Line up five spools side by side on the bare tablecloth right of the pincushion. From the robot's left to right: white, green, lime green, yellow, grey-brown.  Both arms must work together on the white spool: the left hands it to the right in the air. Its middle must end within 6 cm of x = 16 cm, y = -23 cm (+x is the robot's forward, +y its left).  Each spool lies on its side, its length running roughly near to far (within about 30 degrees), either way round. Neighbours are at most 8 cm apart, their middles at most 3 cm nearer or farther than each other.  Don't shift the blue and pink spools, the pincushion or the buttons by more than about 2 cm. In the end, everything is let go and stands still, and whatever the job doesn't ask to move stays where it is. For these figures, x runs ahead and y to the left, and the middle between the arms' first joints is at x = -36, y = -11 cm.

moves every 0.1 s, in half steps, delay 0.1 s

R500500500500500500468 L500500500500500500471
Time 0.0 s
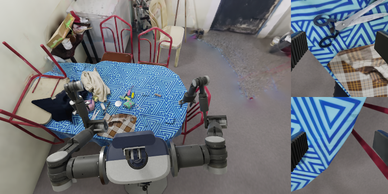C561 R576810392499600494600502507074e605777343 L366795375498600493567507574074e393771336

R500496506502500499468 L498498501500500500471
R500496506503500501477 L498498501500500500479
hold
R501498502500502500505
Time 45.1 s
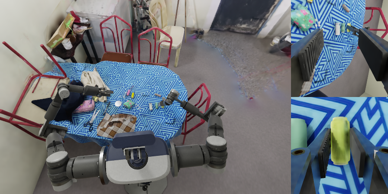C561 R529828408496592539600501508022e607767350 L425762401574563521564423506042e326751325

R500500500500500500519e503488510
R503498501499500498514
hold
hold
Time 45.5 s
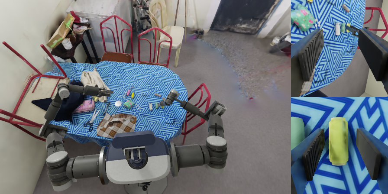C561 R529829408496592538600500508039e608766350 L425762401574563521564423506042e326751325

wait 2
R500470500
R500438500
R497406505
R497390505e499436544
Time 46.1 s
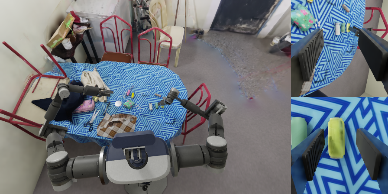C561 R530822407498593537600499508039e608762353 L425762401574563521564423506042e326751325

R498398507e500434542
R501410510
R499452504
R497484505
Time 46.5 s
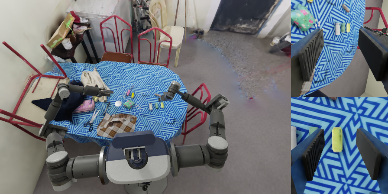C561 R530803408497593538600500508039e607752360 L425762401574563521564423506042e326751325

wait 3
L504504505e504500505
L510516520499500503500e517502516
L519534536495500506500e534504529
L534550550494500506500e550506541
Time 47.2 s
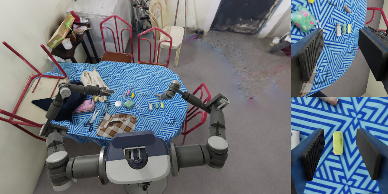C561 R530802409497592538600500508039e607751360 L427765403573565521565424507042e329751327

L550566560492500509500e567506553
L563582560492502513500e584502560
L572594557491506519500e598496566
L579600551491508526500e611488566
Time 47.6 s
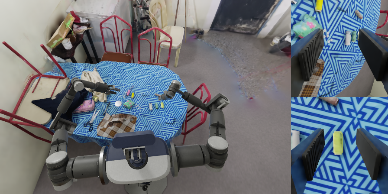C561 R530802409497592538600500508039e607751360 L436781416567572517572431511042e343752337

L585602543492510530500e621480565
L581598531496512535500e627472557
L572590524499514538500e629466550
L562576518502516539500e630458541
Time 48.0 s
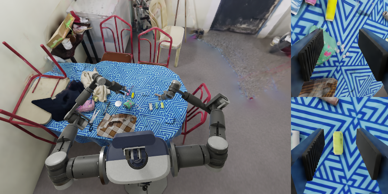C561 R530802409497592538600500508039e607751360 L448801424551585510585448509042e363749349

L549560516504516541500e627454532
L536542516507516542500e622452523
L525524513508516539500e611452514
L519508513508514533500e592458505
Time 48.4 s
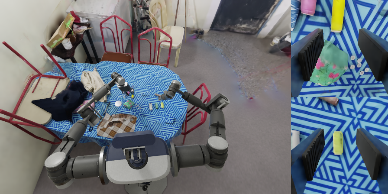C561 R530802409497592538600500508039e607751360 L457816428521597509598479496042e391739356

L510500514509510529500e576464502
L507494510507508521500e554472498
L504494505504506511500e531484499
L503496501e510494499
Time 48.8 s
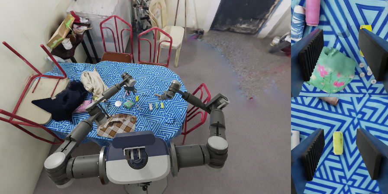C561 R530802409497592538600500508040e607751360 L458816431503599513599498489042e405732356

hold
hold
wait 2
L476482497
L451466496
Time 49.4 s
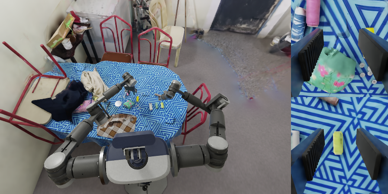C561 R530802409497592538600500508040e607751360 L458816431502599513599499488042e406732356

L422452499
L411442496e422528499
L405436496e427526495
L414440493
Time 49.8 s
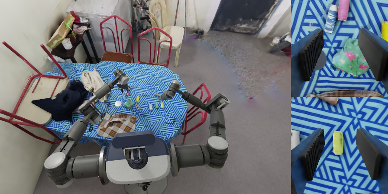C561 R530802409497592538600500508040e607751360 L443804430501599514599500487042e391734357

L406440496
L405438496
L420446500
L433454500e463500495
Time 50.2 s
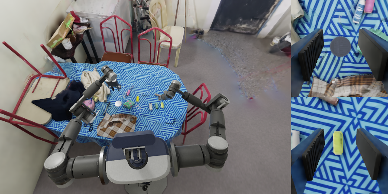C561 R530802409497592538600500508040e607751360 L425792428502599513599500487042e377734357

L462476499e484506497
L492494500
hold
hold
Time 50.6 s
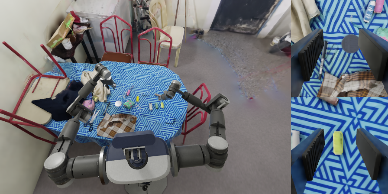C561 R530802409497592538600500508040e606751361 L418787428502599514599500488042e373734356

hold
R494498506e494502502
R475498522501502504500e476504505
R452498540502506506500e455506510
R434498556502508506500e429506516
R415498562500508508500e410506515
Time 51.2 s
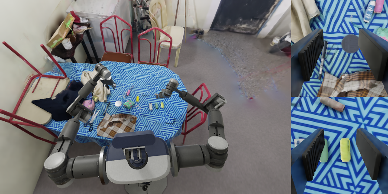C561 R524802414496592539600502505040e599752362 L418787428502599514599500488042e373734356

R402502562499508509500e395504512
R396508555495508506500e381500508
R390514543493508504500e371496502
R386522525492506502500e370490494
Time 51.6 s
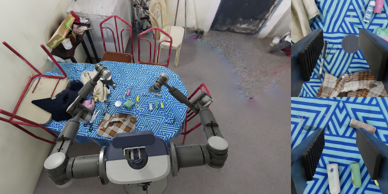C561 R505804428495592538600506497040e578753364 L418787428502599514599500488042e373734356

R391530507489504499500e374486487
R395532491489500497500e377482482
R404534475490498495500e392480475
R418534465490496495500e406480473
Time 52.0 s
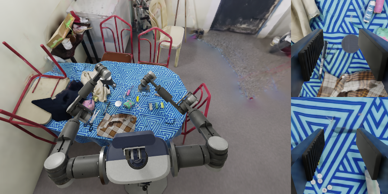C561 R484810431498594533600504494040e554750361 L418787428502599514599500488042e373734356

R429530461490494495500e421482474
R448522466492496496500e441484479
R468512477497496497500e467490487
R486504490e488496495
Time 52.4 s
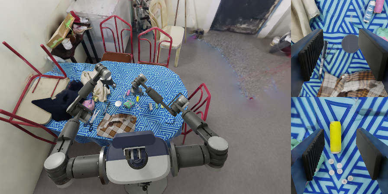C561 R472816424501596527600500496040e539747357 L418787428502599514599500488042e373734356

R497500497
hold
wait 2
R499512503
R499524503
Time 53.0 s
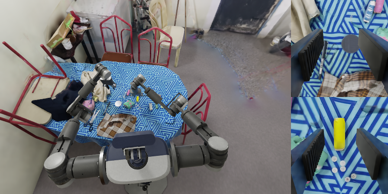C561 R471816424501596527600500497040e538747356 L418787428502599514599500488042e373734356

R498528501
R498528501500502500500
R500528500500502500495
R499530498498500501495e503498503
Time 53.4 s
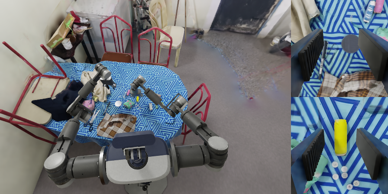C561 R471821425501596528600501496039e537747356 L418787428502599514599500488042e373734356

R499530498e503496503
R507524502
R502518499500500500495
R500516500500500500495
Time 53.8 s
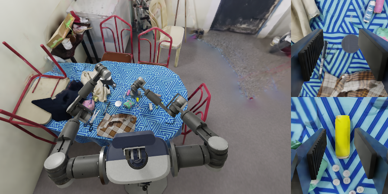C561 R470826424500596527600501497035e537748356 L418787428502599514599500488042e373734356

R502514499500500500494
R502510499500500500495
R500504500500500500495
R499502498500500500494
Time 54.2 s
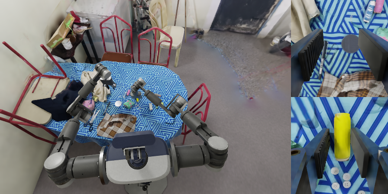C561 R470829424500596527600501497025e537749355 L418787428502599514599500488042e373734356

R500500500500500500494
R500500500500500500494e499492504
R500500500500500500494
R503500501501500497495
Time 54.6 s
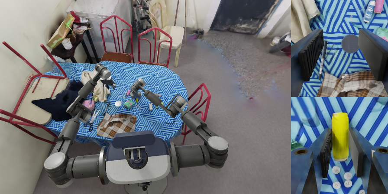C561 R470829424500596527600501497020e537748355 L418787428502599514599500488042e373734356

R500500500500502500495
R499476498500500500507
R502452499
R513426500
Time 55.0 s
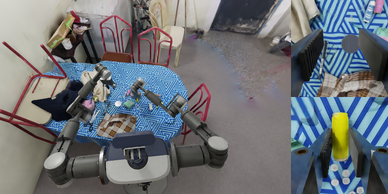C561 R471828423501596527600500497019e537748356 L418787428502599514599500488042e373734356

R529414497500498500500
R541414498501496502500
R549418497503496501500
R555420495502496499500e560480532
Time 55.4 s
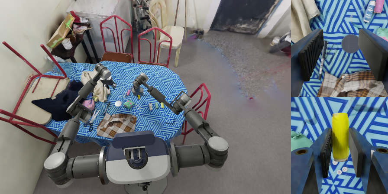C561 R477810422500597526600501499019e545746361 L418787428502599514599500488042e373734356

R551420497e556472531
R548430500502498499500
R537444499502496499500
R519472500
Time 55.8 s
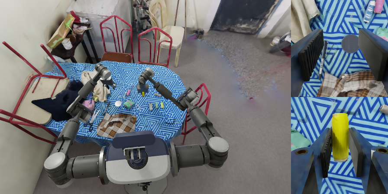C561 R487795420499596526600500502019e555742365 L418787428502599514599500488042e373734356

R503492503
hold
hold
R511508501e513506500
R544528507499500503500e548526500
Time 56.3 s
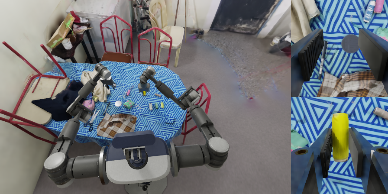C561 R488792420499596527600500503019e559742366 L418787428502599514599500488042e373734356

R587552511499502504500e593552496
R625572505501502504500e629568485
R652584491e654574471
R671592470499498498500e668568454
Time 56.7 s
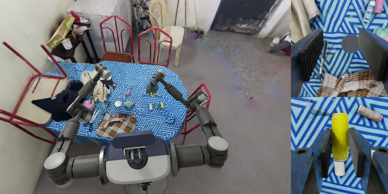C561 R507803421496596528600503503020e577752364 L418787428502599514599500488042e373734356

R665584453499496496500e662554441
R648570444498496494500e642538437
R619554444498494492500e612522444
R572532461498496494500e567510465
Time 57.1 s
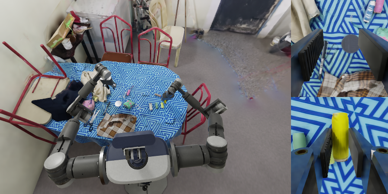C561 R534816413496596527600502507020e605762355 L418787428502599514599500488042e373734356

R530516482e529504485
R509504495
R501500497
R499502498
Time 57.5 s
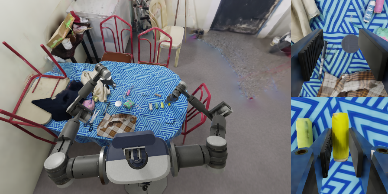C561 R543820408498596527600500509020e614763350 L418787428502599514599500488042e373734356

hold
R500514500
R498524501
R499530498
R499530498
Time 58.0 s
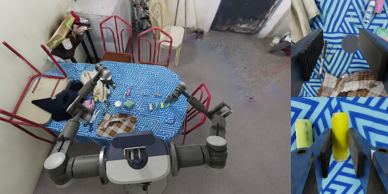C561 R543823409497596527600501508020e614764349 L418787428502599514599500488042e373734356

R501524497e508494500
R499518498e511490501
R504514499
R500510500
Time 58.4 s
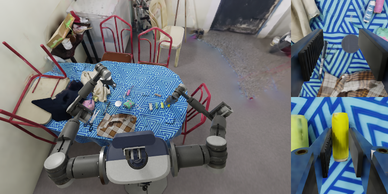C561 R543827408497596527600500509020e615764349 L418787428502599514599500488042e373734356

R500508500
R500506500500500500518
R499502498500500500518
R499500498500500500514
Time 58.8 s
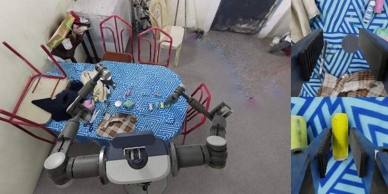C561 R543828408497596527600501509028e615764348 L418787428502599514599500488042e373734356

hold
hold
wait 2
R500480500
R500460500
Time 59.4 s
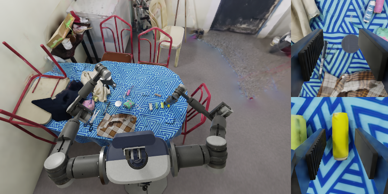C561 R543828408497596527600500509036e615763349 L418787428502599514599500488042e373734356

R492438513499492498506e498454534
R484424522497484499506e491442545
R482430529499484498500
R481448527499486498500
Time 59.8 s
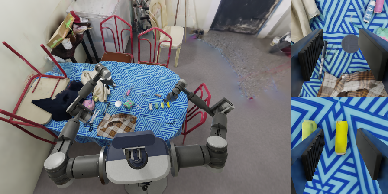C561 R542818409497597525599500514040e615757354 L418787428502599514599500488042e373734356

R486474517499492498500
R494490508
hold
hold
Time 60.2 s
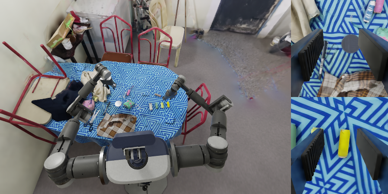C561 R539812413497597524598498520040e611753358 L418787428502599514599500488042e373734356

hold
R499500503500498500500e500500500
R497500509497494499500e493498504
R491500519497490499500e484496509
R484500528497486497500e475494514
R481502533496482495500e465490517
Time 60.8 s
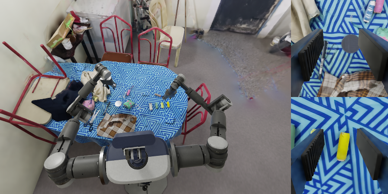C561 R539812414497597523597497525040e610753359 L418787428502599514599500488042e373734356

R476500539496478495500e460488519
R473500542494474495500e454484521
R469502543494472495500e450482522
R469502541494470494500e446480523
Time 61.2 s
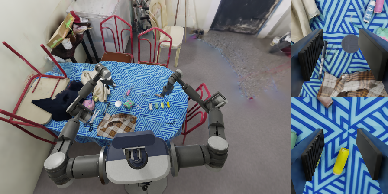C561 R534813423497598518590495544040e601750363 L418787428502599514599500488042e373734356

R468502537492468494500e442476522
R468504533490468495500e441474520
R467504529492466496500e441472518
R467502523492466496500e444474515
